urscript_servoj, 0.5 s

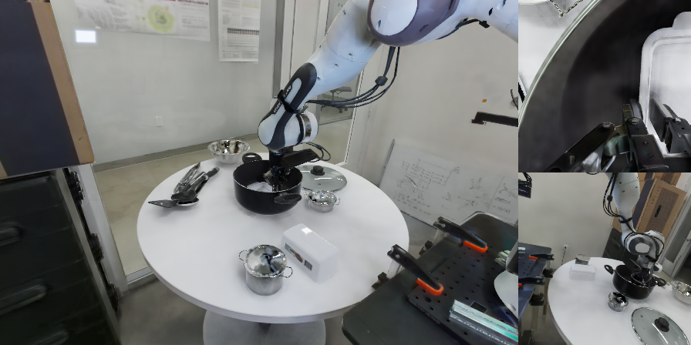R joints 8 59 -7 -89 10 148 -7, 676 25 28, 0 0 -100, -8 100 0, 12. Camera 45 542 509, 74 -51 -45, -55 -83 2
servoj([0.1477, 1.0261, -0.1194, -1.5574, 0.1730, 2.5837, -0.1297])
rq_move(217)

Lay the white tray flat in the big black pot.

servoj([0.1477, 1.0261, -0.1194, -1.5574, 0.1795, 2.5839, -0.1297])
rq_move(161)
